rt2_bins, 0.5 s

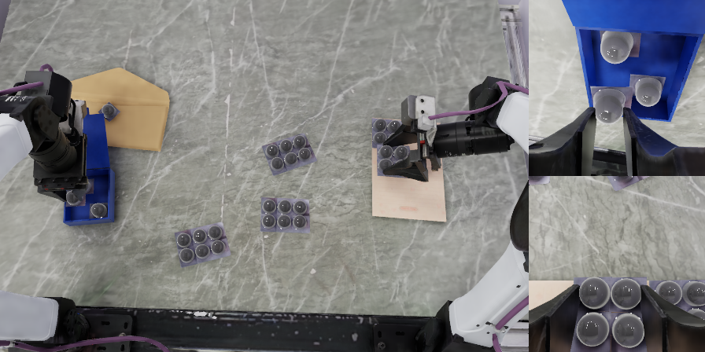R 329 -239 63, 4 87 -50, 100 -5 -1, 50. L 239 331 65, 4 14 -99, 12 -98 -13, 22. Camera 15 -10 833, 33 0 -94, 3 -100 1

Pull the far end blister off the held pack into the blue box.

0 128 127 111 128 128 128 122 127 128 119 128 128 128 209
